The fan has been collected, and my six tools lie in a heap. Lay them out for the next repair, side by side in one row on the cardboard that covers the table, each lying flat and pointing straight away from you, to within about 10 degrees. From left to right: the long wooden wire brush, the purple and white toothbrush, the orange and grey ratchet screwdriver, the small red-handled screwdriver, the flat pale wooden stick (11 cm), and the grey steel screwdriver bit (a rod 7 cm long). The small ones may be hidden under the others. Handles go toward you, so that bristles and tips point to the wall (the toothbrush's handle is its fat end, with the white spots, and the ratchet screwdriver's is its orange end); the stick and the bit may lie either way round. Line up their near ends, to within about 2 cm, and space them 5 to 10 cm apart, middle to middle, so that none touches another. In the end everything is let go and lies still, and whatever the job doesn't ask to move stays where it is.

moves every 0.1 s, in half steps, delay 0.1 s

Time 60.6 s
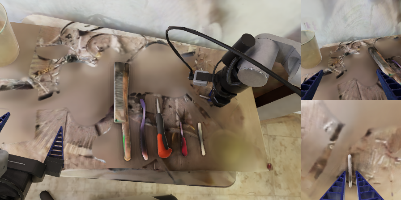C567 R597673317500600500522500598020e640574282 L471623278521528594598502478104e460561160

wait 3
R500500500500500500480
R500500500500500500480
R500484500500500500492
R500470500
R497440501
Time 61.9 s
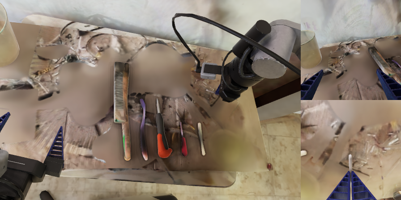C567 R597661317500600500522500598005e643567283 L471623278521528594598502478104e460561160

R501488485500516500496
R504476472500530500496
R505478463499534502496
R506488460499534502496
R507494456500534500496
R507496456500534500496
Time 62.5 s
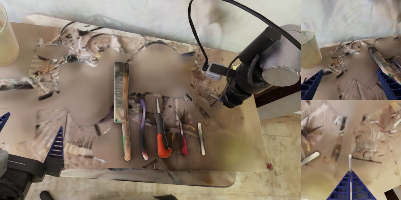C567 R598657309500600500549500587005e648565280 L471623278521528594598502478104e460561160

R505498455500532500496
R507500456500532500496
R507502456500534500496
R507504458500534500496
R505504457500532500496
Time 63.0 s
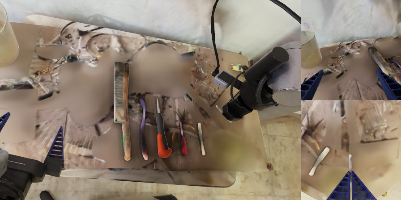C567 R600657297500600500575500566005e653566276 L471623278521528594598502478104e460561160

R507506458500534500496e522514474
R507508458500534500496e523516472
R507508456500534500496
R507510456502534501496
R507512458501534503496
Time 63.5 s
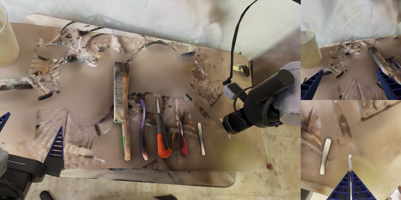C567 R602659286500600500592500538005e658568270 L471623278521528594598502478104e460561160

R507516458499534502496
R505518462500534500496
R503528473500524500496
R502532488500512500496
R501530492498508499496
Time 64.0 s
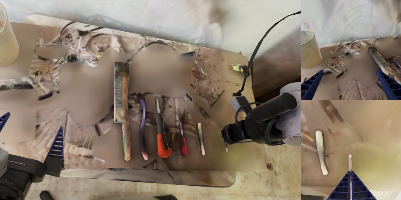C567 R603664278500600501599500512005e661571265 L471623278521528594598502478104e460561160

R502526494498506499496
R501522496500506500496
R501514496
R501512498
R502514501
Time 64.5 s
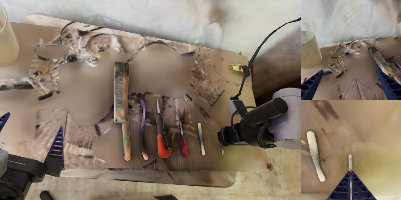C567 R603669277500600500600500508005e661574264 L471623278521528594598502478104e460561160

R502514501
R501514498
R500510500500500500519
R501506498500500500519
R502504501500500500514
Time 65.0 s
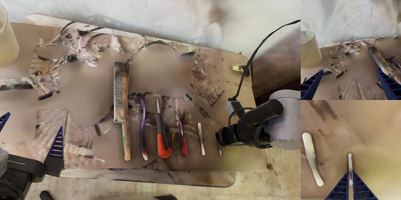C567 R603672277500600500600500508014e660576264 L471623278521528594598502478104e460561160

hold
hold
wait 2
R499474497
R501448498
R478422515508500501529
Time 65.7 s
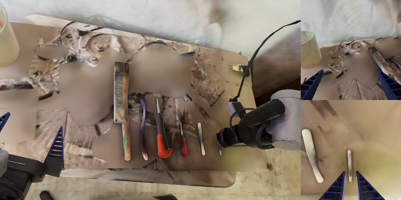C567 R604669276500600499600500507022e660575264 L471623278521528594598502478104e460561160

R456410523515500501529
R433414527516498503540
R421426531516498503531
R416430534516498502540
R416428532516498502528
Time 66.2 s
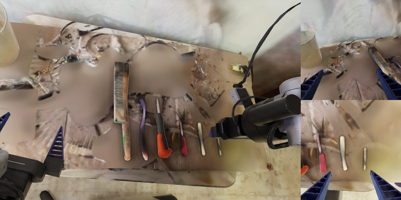C567 R590649281500600510600500506081e654571273 L471623278521528594598502478104e460561160

R429418528516498503515
R443408524516498502500
R469442516512498502500e468460531
R488480509506498502500e494472511
R504498501
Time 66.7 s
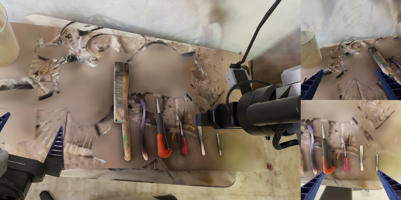C567 R576633286498598521600501507102e640567285 L471623278521528594598502478104e460561160

hold
hold
hold
hold
hold
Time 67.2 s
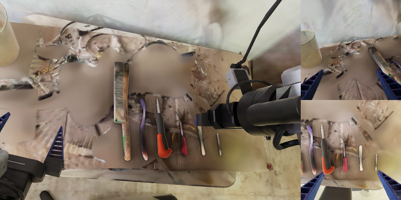C567 R576632286498598521600500507102e640566285 L471623278521528594598502478104e460561160

hold
hold
hold
hold
hold
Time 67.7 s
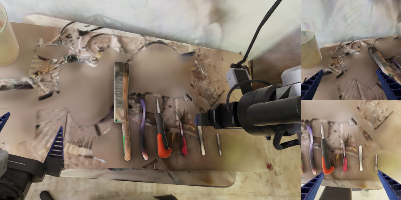C567 R576632286498598521600500507102e640566285 L471623278521528594598502478104e460561160

hold
hold
hold
hold
hold
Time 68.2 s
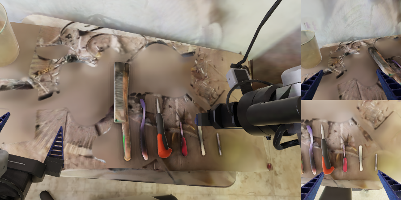C567 R576632286498598521600500507102e640566285 L471623278521528594598502478104e460561160

done
